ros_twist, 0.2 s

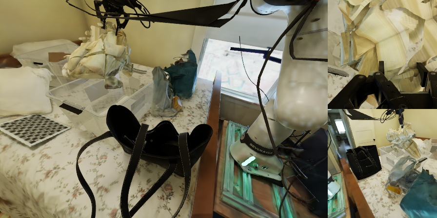R 773 -11 524, 42 0 -91, 72 62 33, 49. Camera 256 481 603, 31 -72 -62, -89 -44 6

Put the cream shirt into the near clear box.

twist: {linear: {x: 0.001, y: -0.002, z: -0.135}, angular: {x: 0.00, y: 0.17, z: -0.03}}
gripper: {position: 0.010}
